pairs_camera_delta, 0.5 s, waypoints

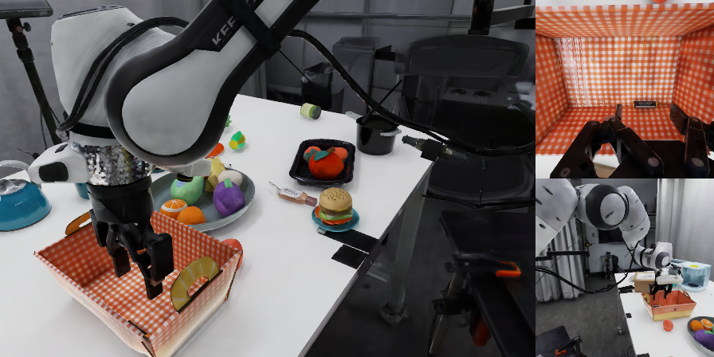R -181 144 514, -1 90 43, 81 26 -53, 68. Camera 458, -3 -87 -49

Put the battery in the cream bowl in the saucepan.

position x=-8 y=+22 z=-6 rotation rx=-1.2 ry=-0.1 rz=+0.0 grip=-1
